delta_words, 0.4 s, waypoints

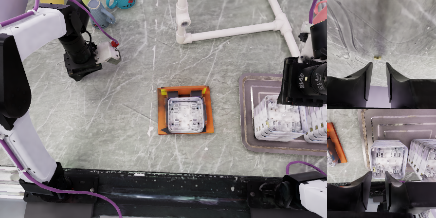R 287 533 215, 4 93 38, 100 -1 -9, 30. L -291 675 365, -4 100 -2, 28 -1 -96, 30. Camera 706, -2 94 34, 100 2 0

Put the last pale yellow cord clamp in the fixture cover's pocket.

R right 0 tipaway 0 L right 3 down 14 away 3 tipaway 1 cw 2 open 1
